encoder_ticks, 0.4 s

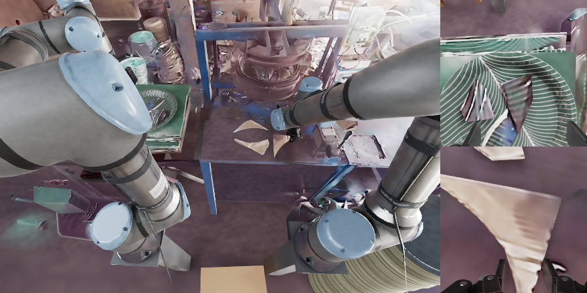R joints -74 -109 -124 -38 90 281, 491 -306 -17, -1 0 -100, 100 8 -1, 43. L joints -62 -89 -99 -82 90 209, 483 418 263, 0 -1 -100, 2 100 -1, 87. Camera -130 -6 760, 58 5 -81, 4 -100 -3
1207,809,641,1616,3072,5244,43,1347,1038,917,1115,3070,4426,87

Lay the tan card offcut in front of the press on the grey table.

1207,807,641,1620,3072,5244,35,1347,1038,917,1115,3070,4426,88
